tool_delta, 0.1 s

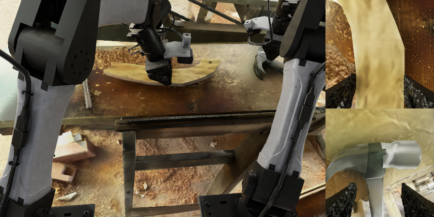R 381 486 575, 20 98 4, 47 -13 87, 60. L 38 513 483, 40 92 2, -2 3 -100, 61. Camera 549, 4 82 57, 100 -5 0

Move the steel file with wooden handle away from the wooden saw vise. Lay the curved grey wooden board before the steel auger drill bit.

R487497503505498498499 L498510515496502500488
